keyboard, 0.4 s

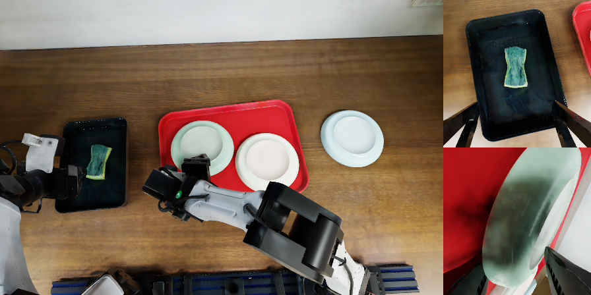R -55 755 239, 16 68 71, -5 -72 69, 56. L -365 638 188, 7 86 51, 100 -2 -10, 78. Camera 790, -1 93 36, 100 1 0

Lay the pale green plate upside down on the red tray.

R> a1 f5 s3 k16 j1
